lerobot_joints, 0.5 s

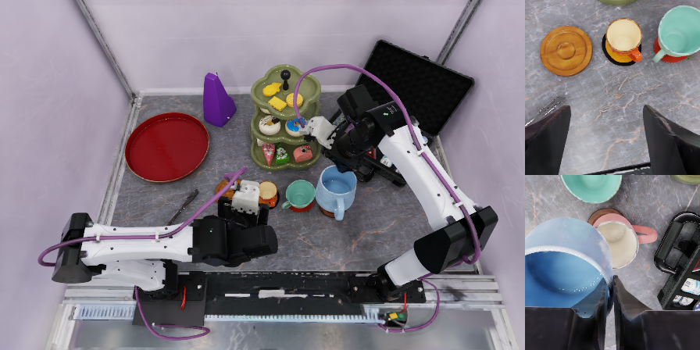R joints 24 88 94 -78 -14 -43, 266 -165 234, 17 34 -93, 94 -34 5, 6. L joints -84 70 56 -51 -57 -59, 154 77 187, 85 -13 -51, -17 -99 -3, 67. Camera -163 5 954, 49 4 -87, 2 -100 -3
{"right_j1.pos": 24.1, "right_j2.pos": 87.9, "right_j3.pos": 94.1, "right_j4.pos": -78.1, "right_j5.pos": -13.7, "right_j6.pos": -43.4, "right_grip.pos": 7, "left_j1.pos": -83.5, "left_j2.pos": 70.1, "left_j3.pos": 55.6, "left_j4.pos": -51.4, "left_j5.pos": -56.7, "left_j6.pos": -59.4, "left_grip.pos": 77}

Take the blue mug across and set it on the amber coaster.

{"right_j1.pos": 32.7, "right_j2.pos": 94.1, "right_j3.pos": 95.8, "right_j4.pos": -68.1, "right_j5.pos": -10.6, "right_j6.pos": -34.7, "right_grip.pos": 0, "left_j1.pos": -89.7, "left_j2.pos": 86.3, "left_j3.pos": 65.3, "left_j4.pos": -62.1, "left_j5.pos": -67.7, "left_j6.pos": -81.3, "left_grip.pos": 67}
